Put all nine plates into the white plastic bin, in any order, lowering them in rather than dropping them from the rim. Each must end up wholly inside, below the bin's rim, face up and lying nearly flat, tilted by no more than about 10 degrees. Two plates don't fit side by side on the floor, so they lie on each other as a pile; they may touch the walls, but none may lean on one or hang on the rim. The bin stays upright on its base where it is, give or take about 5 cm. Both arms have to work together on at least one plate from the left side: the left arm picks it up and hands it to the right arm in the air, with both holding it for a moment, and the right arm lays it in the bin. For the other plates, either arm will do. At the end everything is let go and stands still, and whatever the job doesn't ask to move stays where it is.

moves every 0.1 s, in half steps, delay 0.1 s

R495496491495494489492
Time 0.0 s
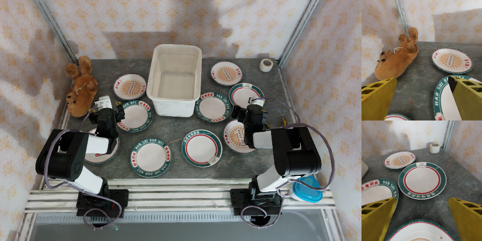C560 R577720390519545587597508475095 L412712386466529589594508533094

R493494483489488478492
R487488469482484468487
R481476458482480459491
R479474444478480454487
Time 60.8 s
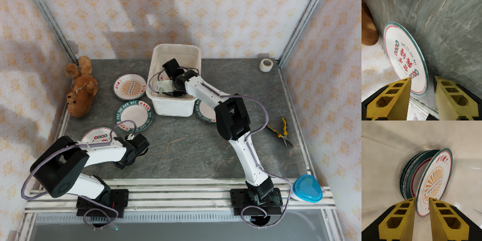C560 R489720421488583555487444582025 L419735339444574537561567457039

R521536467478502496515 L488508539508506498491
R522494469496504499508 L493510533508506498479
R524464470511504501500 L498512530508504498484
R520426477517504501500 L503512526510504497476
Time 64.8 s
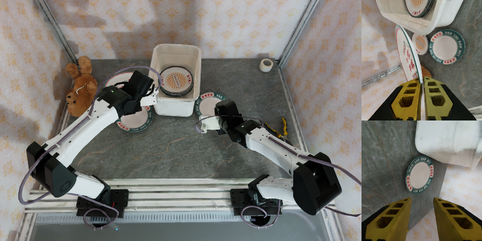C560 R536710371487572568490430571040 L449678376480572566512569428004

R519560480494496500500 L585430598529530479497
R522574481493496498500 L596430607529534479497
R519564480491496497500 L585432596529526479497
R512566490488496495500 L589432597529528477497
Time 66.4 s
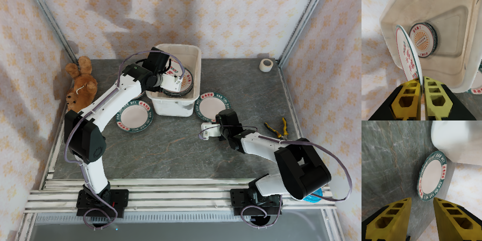C560 R537725373485571568490430571040 L476683400511577563478563426004

R503510491495500497500 L559428566532518474497
R503506495 L558428564532518474497
R501504498 L560428564532518474497
L555426561532514474497
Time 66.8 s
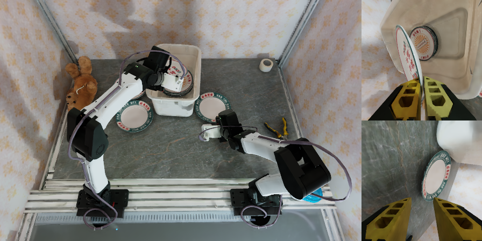C560 R538727372485573566489432572040 L478684402515578561473563427004

L550424558532512474497
L546422557532508474497
L545420555532506474497
L545422555532506474497
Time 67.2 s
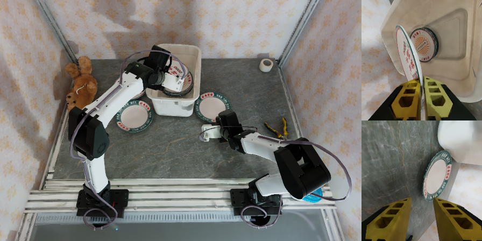C560 R538727371485573566489432573040 L478684403516578561472563427004

L543424554532506474497
L539432549530506474497
L533442542527504479497
L527452534522502483497
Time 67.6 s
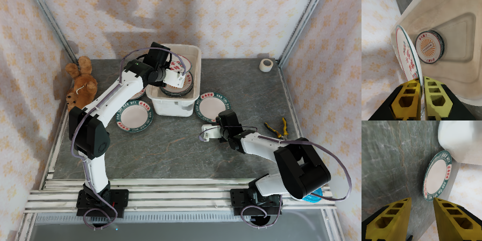C560 R538727371485574566489432573040 L481679406522573565474568432004

L521462527519502488497
L515470523516500489497
L511478517512500492497
L508484512509500495497
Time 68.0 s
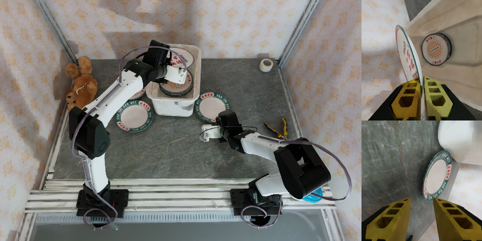C560 R538727371485574566489432573040 L483676409525568569477573436004

L504492507
hold
hold
L498504499
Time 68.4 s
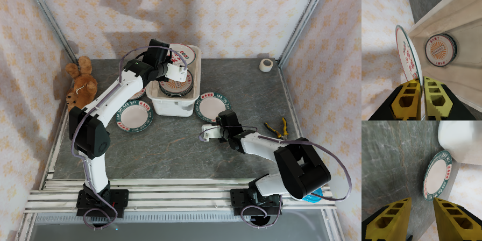C560 R538727371485574566489432573040 L484674410526565571478576438004

L497504497
L497504497
L497504497
L498504499
L498504499
L499504498
L499504496
L499504498
R500510506 L499526504494500502497
R500522513 L501548512490500503497
R500526515 L500576521487500504497
R499522519 L500596529485500505497
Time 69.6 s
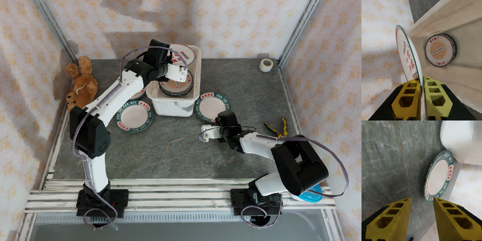C560 R538731372486575565488434574040 L484678411525567569477574437004

R500510521 L500594527487500504497
R499504523 L503592524487500504497
R497502524 L504590522488502503497
R495502524 L506590521490502501497
